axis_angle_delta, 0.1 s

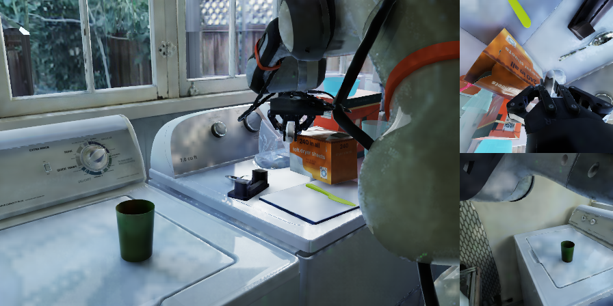R 640 -581 122, 26 -34 -91, 79 61 0, 24. Camera -45 367 403, 67 -69 -28, -71 -70 0

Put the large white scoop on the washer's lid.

position: -0.2 0.0 0.3; rotation: 0.37 0.87 -0.33 0.2; gripper: 0.0
